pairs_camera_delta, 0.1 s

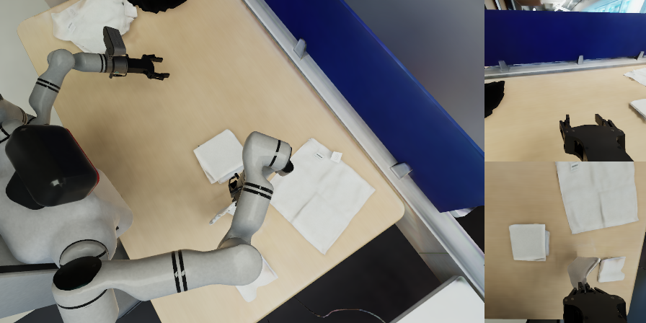R -16 116 869, -22 42 88, 57 79 -23, 8. L -290 -338 1075, 73 -15 67, 41 88 -25, 64. Camera 1069, 0 -30 -96

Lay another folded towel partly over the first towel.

R: position x=+7 y=+32 z=+6 rotation rx=+1.0 ry=+1.7 rz=-1.2 grip=-8
